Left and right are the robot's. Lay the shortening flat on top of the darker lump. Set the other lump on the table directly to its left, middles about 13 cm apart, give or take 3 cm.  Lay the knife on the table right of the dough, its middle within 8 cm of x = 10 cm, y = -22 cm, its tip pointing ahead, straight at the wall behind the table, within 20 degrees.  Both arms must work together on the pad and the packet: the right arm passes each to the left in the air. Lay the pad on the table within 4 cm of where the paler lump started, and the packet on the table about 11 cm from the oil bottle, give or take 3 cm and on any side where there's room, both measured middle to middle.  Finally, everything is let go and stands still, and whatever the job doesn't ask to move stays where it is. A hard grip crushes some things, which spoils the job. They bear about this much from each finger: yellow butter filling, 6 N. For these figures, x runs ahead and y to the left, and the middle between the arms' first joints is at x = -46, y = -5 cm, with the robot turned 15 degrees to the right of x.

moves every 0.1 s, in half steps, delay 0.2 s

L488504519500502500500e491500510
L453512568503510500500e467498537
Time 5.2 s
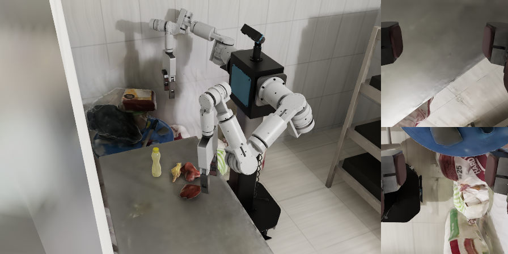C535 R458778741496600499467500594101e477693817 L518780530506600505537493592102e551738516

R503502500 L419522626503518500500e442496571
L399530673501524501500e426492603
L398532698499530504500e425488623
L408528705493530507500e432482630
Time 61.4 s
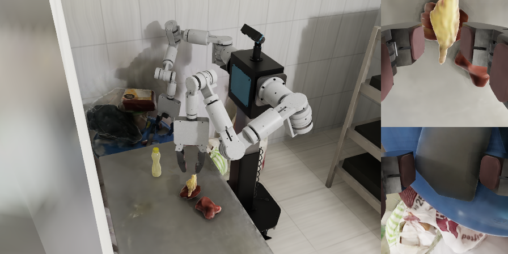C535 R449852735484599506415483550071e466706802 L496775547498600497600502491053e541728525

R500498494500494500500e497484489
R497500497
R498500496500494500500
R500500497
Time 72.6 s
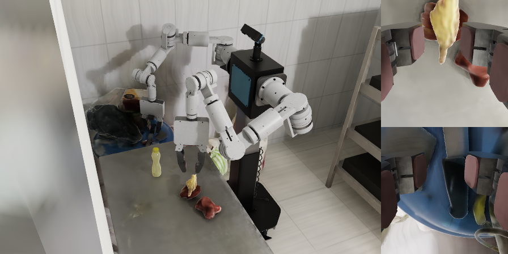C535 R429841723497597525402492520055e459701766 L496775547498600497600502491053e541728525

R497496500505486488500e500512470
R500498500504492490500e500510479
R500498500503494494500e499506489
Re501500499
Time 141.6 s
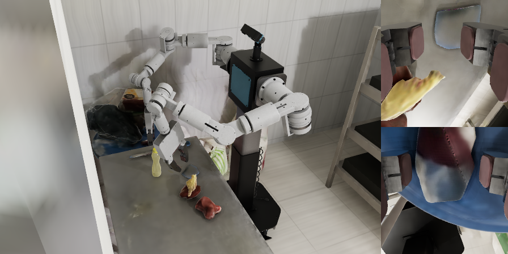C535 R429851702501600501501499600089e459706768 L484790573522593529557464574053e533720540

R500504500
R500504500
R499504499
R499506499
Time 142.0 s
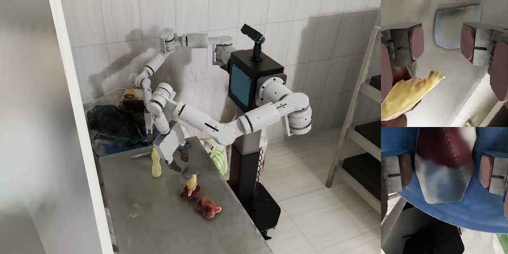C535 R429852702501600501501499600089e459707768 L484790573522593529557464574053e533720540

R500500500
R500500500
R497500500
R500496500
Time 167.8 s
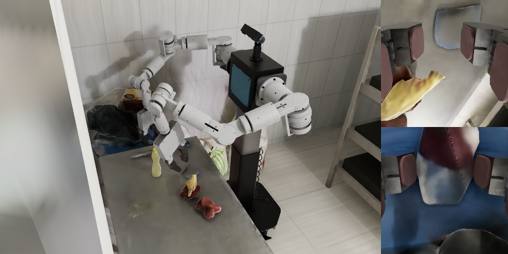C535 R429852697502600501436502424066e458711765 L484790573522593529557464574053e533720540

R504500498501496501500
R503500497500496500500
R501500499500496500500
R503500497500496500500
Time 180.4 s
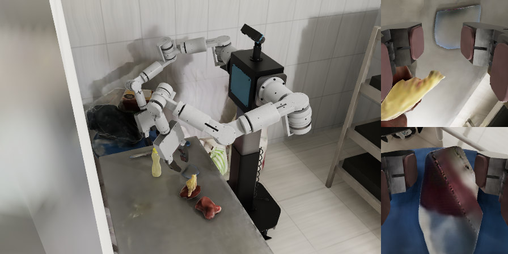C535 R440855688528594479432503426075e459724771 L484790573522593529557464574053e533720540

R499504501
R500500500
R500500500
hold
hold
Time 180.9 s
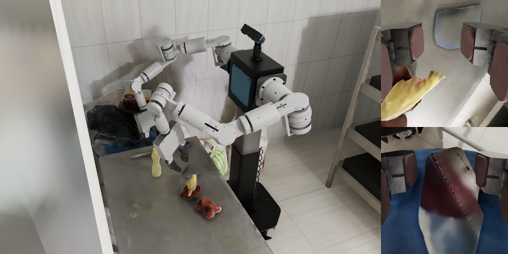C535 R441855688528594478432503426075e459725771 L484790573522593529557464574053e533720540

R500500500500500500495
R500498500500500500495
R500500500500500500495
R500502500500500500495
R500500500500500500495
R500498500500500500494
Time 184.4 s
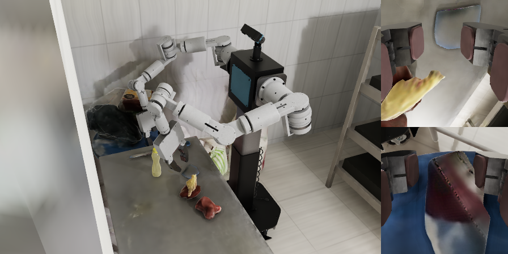C535 R442856688526594477428503431071e460724774 L484790573522593529557464574053e533720540

R497498500500484500500
R497500503500486500500
R499500501500492500500
R499500501500494500500
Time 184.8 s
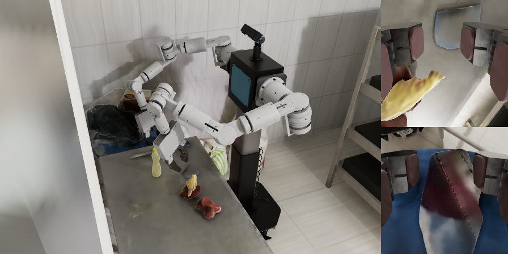C535 R441855689528594480435503424071e459724770 L484790573522593529557464574053e533720540

R497500503500492500500
R497500503500492500500
R499500501500494500500
hold
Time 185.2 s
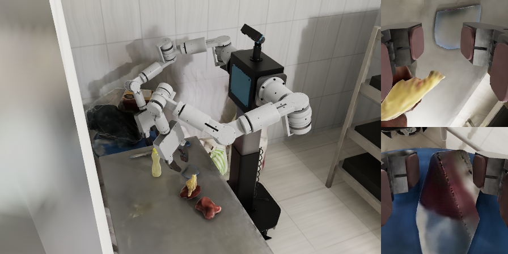C535 R441855689530594481440503420071e459725767 L484790573522593529557464574053e533720540

R500502500500498500500
hold
hold
hold
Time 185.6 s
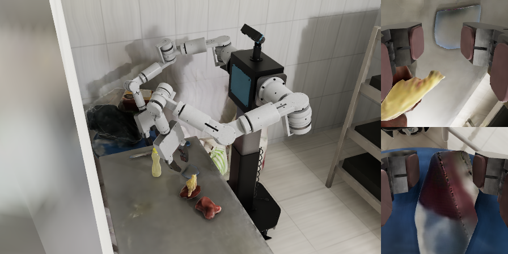C535 R441854689531593481442503419071e459725766 L484790573522593529557464574053e533720540

hold
R499500501500500503494
R499498501500500503494
R501498501501500501494
R500500503501500501495
R500498500500500500493
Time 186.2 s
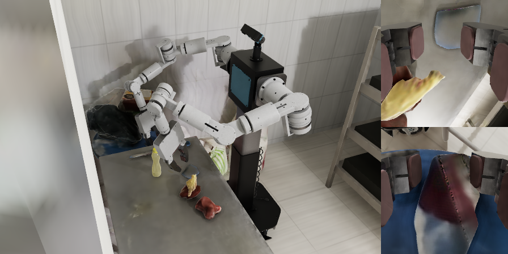C535 R442855689530594482442503419057e459725767 L484790573522593529557464574053e533720540

R501498501500500500493
R500500500500500500511
hold
hold
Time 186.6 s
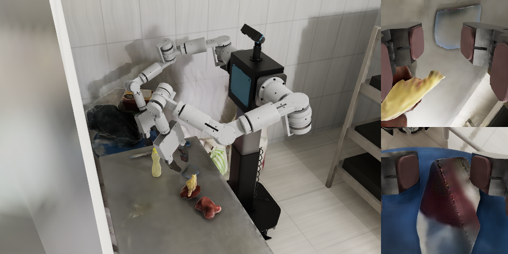C535 R442855689530594482442503418046e459725767 L484790573522593529557464574053e533720540

hold
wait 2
R500500500500500500516
R500498500500500500516
R500496500500500500521
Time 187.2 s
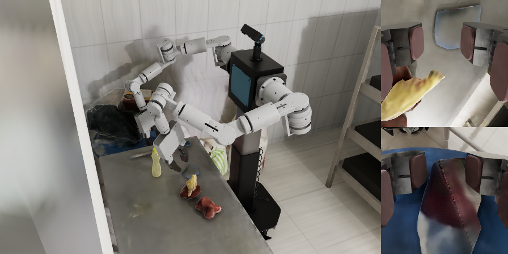C535 R442855689530594482442503419056e459725767 L484790573522593529557464574053e533720540

R500494500500500500516
R500490500502500504517
R500486500505500507512
R496476504509500514500
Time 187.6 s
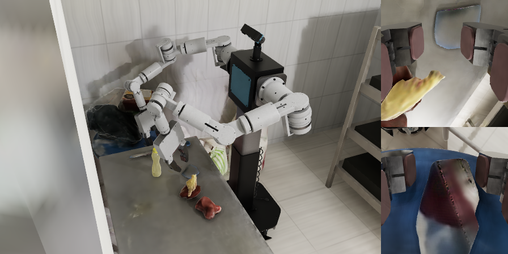C535 R442854689529594483442503418088e459722767 L484790573522593529557464574053e533720540

R492468506514500520500
R484476509514498520500
R479488511514498518500
R481492510511500515500
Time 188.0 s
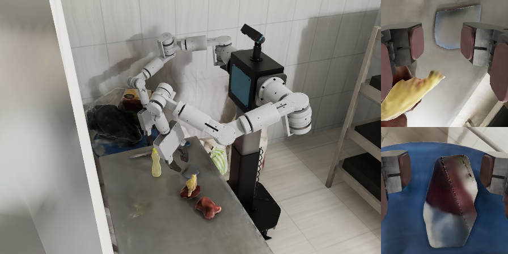C535 R439849691516598491441503419091e459715768 L484790573522593529557464574053e533720540

R488494505506498511500
R490498505503498505500
R485500508504500504500
R486502509
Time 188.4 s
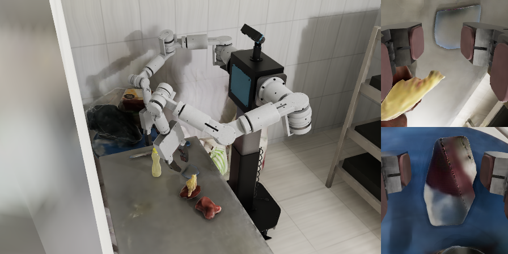C535 R436848693508600497442502419091e458710766 L484790573522593529557464574053e533720540

R489500506502500504500
R489500506
R491500508503500503500
R492500506
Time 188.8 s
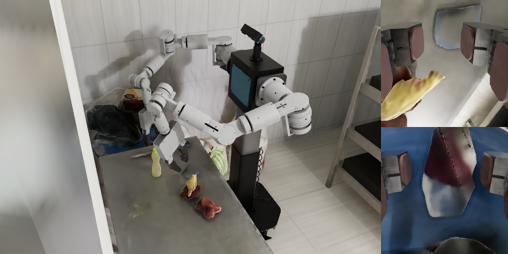C535 R434849694506600499441502419091e458709765 L484790573522593529557464574053e533720540

R492500503502500504500
R493500505
R495502503
R495502503
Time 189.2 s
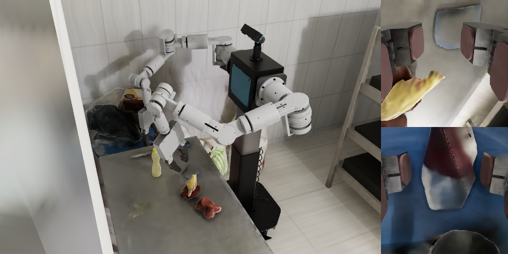C535 R431849696503600500441502419091e458709765 L484790573522593529557464574053e533720540

R497502503
R495502503
R495500503501500501500
R496500502
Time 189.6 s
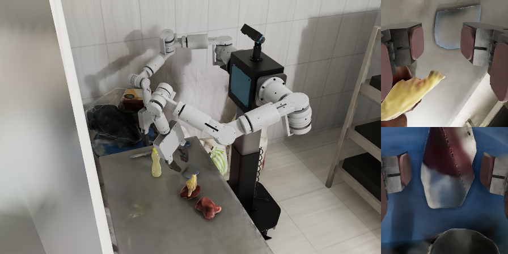C535 R430849696503600501441502419091e458709765 L484790573522593529557464574053e533720540

R497502503
R497502503
R496500502
R496500502
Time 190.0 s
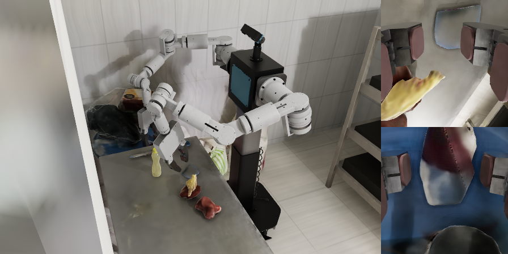C535 R429849696502600501441502419091e458709765 L484790573522593529557464574053e533720540

R497502503
R497502503
R496502502501500501500
R496500502
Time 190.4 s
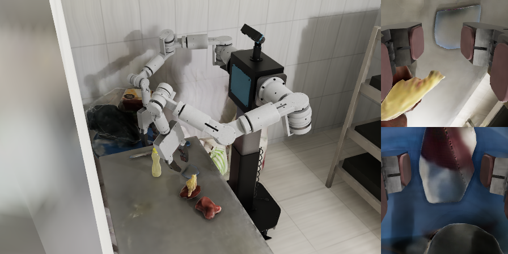C535 R428849697502600501441502419091e458709765 L484790573522593529557464574053e533720540

R499500501
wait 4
R499502501
R499504501
R500504500
R500504500
R500504500
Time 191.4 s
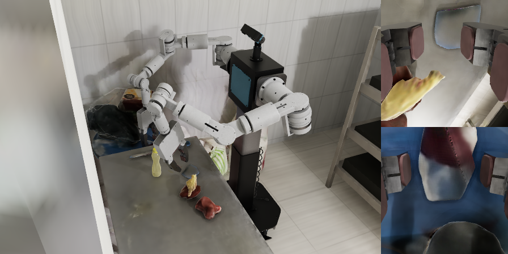C535 R428850697502600502441502419091e458709764 L484790573522593529557464574053e533720540

R500504500
R500504500
R500504500
R500504500
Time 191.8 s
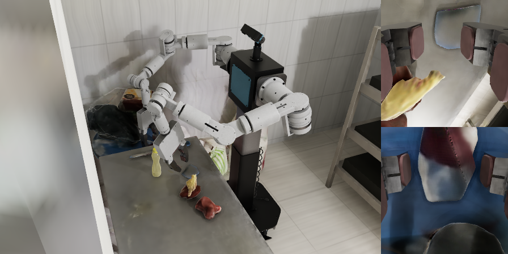C535 R428850697502600501441502420091e458710764 L484790573522593529557464574053e533720540

R500504500
R500504500
R500504500
R500506500
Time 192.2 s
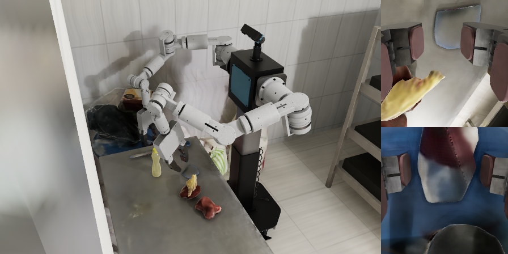C535 R428851697502600501441502420091e458710764 L484790573522593529557464574053e533720540

R500506500
R500504500
R500500500
hold
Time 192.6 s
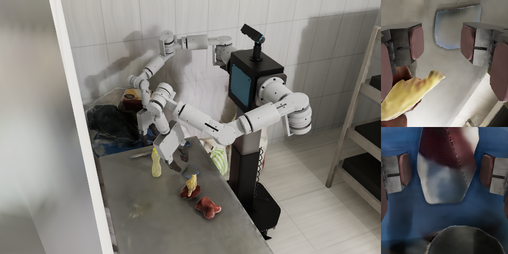C535 R427852697502600501440502420091e458711764 L484790573522593529557464574053e533720540

R500498500
R499496499
R500498500
R499502501500500500488
R499504501500500500488
R500504500500500500487
R500504500500500500489
R500504500500500500510
hold
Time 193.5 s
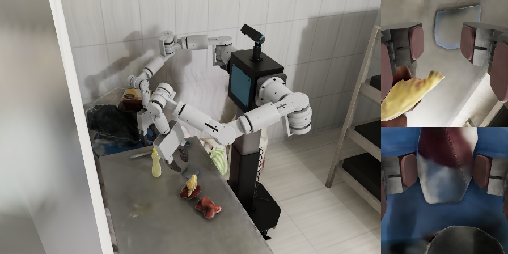C535 R428852697502600501440502420067e458711764 L484790573522593529557464574053e533720540

R501500499500504500500
R504500498500506500500
R507502498500510500500
R506502500500512500500
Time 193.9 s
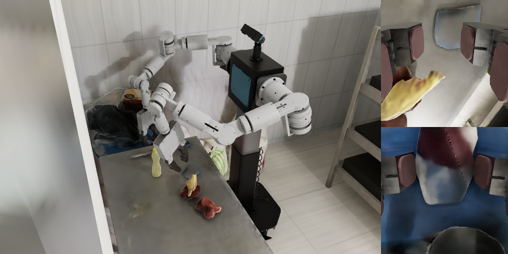C535 R427852697502600501439502421066e458711764 L484790573522593529557464574053e533720540

R506500500500510500500
R506500500500508500500
R506500500500508500500
R504500498500508500500
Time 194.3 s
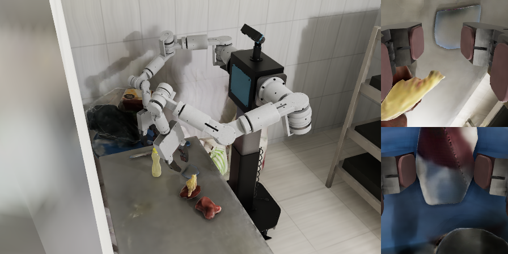C535 R429852697501600501433502426066e458711764 L484790573522593529557464574053e533720540

R504500498500508500500
R506500500500508500500
R504500498500506500500
R503500500500506500500
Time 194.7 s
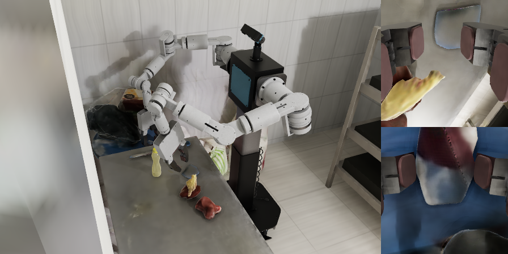C535 R430852696501600501428502430066e458710764 L484790573522593529557464574053e533720540

R503500500500508500500
R506500500500508500500
R506500500500508500500
hold
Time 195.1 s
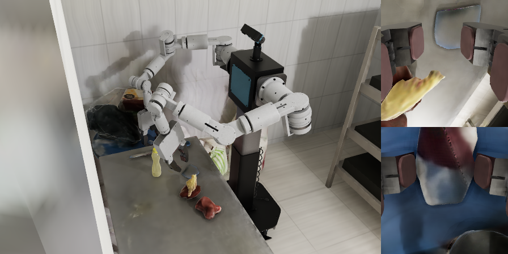C535 R431852696501600501425502434066e458710764 L484790573522593529557464574053e533720540

R503500500500504500500
hold
hold
hold
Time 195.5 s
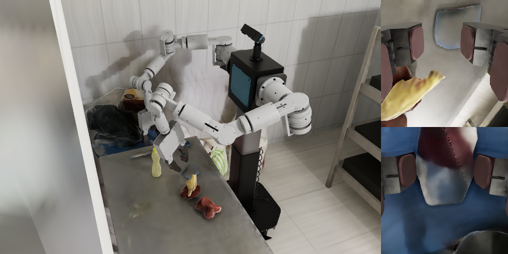C535 R431852696502600501422502437066e458710764 L484790573522593529557464574053e533720540

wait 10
R500498500500500500514
R500496500500500500514
R500494500500500500516
R500492500500500500513
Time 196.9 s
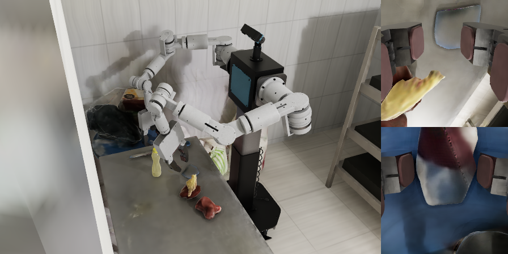C535 R431852696502600501422502437080e458710764 L484790573522593529557464574053e533720540

R504492496500498500505
R511494491501494499500
R513496488500492500500
R513498488500492500500
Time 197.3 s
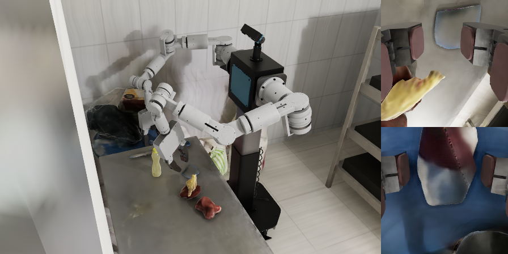C535 R432851696502600502423503436090e458709764 L484790573522593529557464574053e533720540

R511498494500492500500
R508498491500492500500
R509498492500494500500
R509498492500494500500
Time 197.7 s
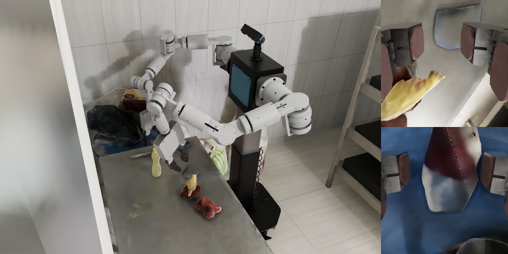C535 R435851694502600502427503431091e458709763 L484790573522593529557464574053e533720540

R507500495
R505500494500496500500
R505500494
R505500494500496500500
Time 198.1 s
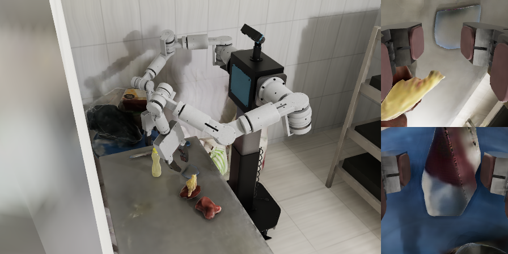C535 R437851693502600502429503429091e458709762 L484790573522593529557464574053e533720540

R504500496
R504500496
R504500496500498500500
R504500496
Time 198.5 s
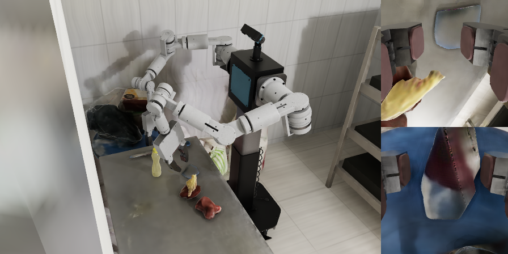C535 R438851692502600502431503428091e459709761 L484790573522593529557464574053e533720540

R504500498500496500500
R504500498
R504500496
R504500496500498500500
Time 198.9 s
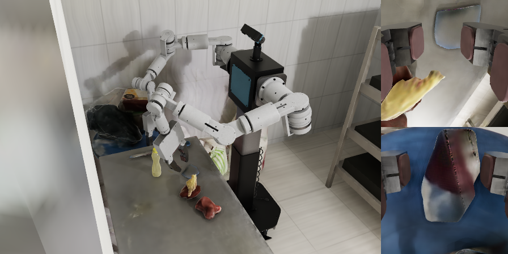C535 R438851691502600502432503426091e459709761 L484790573522593529557464574053e533720540

hold
R501502499
R501504499
R503504497500498500500
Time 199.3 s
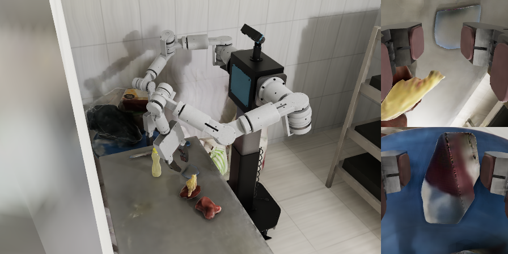C535 R439851691502600502433503426091e459709761 L484790573522593529557464574053e533720540

R503502497
R501502499
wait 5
R500502500
R500504500
R500504500
R500504500
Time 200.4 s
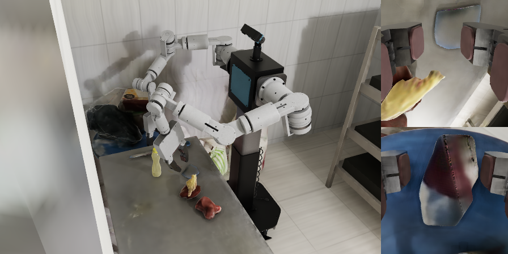C535 R439852690502600502434503425091e459709760 L484790573522593529557464574053e533720540

R501504501
R501504501
R500504500
R499504499
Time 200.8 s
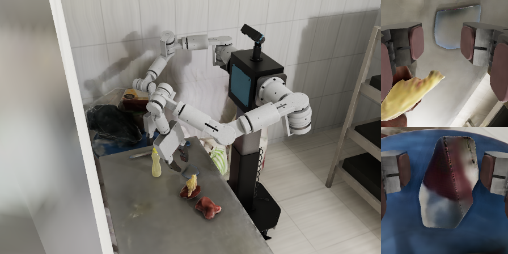C535 R439852690502600502434502425091e459710760 L484790573522593529557464574053e533720540

R500504500
R500504500
R500504500
R500504500
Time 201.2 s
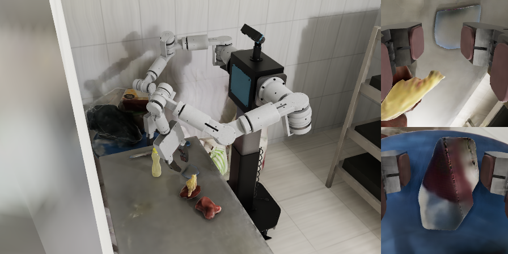C535 R440853690502600502434503425091e459710760 L484790573522593529557464574053e533720540

R500504500
R500504500
R500504500
R500504500
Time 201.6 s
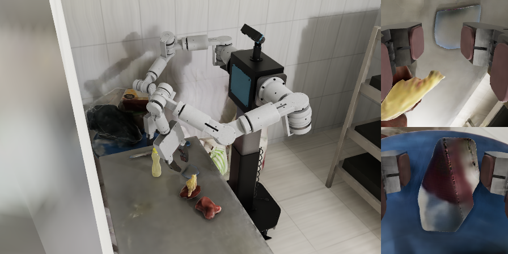C535 R440854690502600502434503425091e459711760 L484790573522593529557464574053e533720540

R500504500
R501504501
R501504501
R500500500
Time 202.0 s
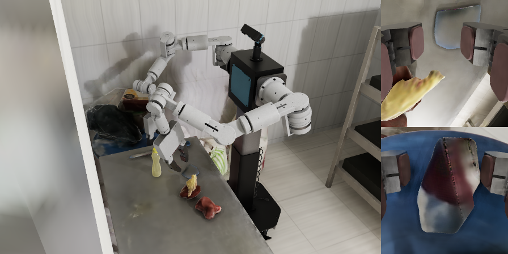C535 R440855690502600501434502425091e459711760 L484790573522593529557464574053e533720540

R500500500
R500500500
R500498500
R500496500
hold
R500500500500500500493
R500500500500500500493
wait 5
R500502500500500500494
R500502500500500500494
R500500500500500500493
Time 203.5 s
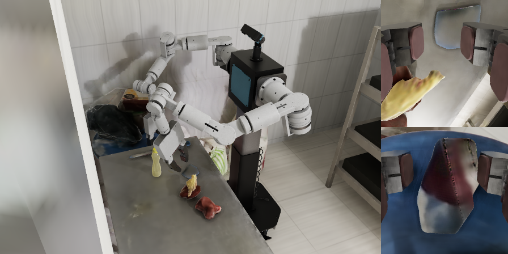C535 R440855690502600502434503425076e459711760 L484790573522593529557464574053e533720540

R500498500500500500492
hold
hold
hold
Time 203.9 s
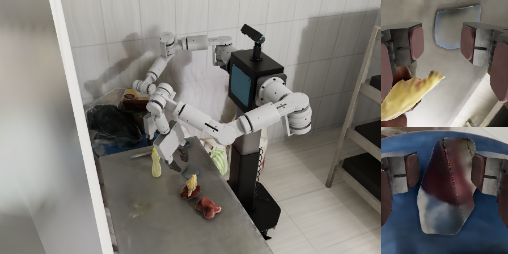C535 R440855690502600502434503425069e459711760 L484790573522593529557464574053e533720540

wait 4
R500502500500500500495
R500502500500500500495
R500500500500500500496
R499498501500500500493
R499500501500500500511
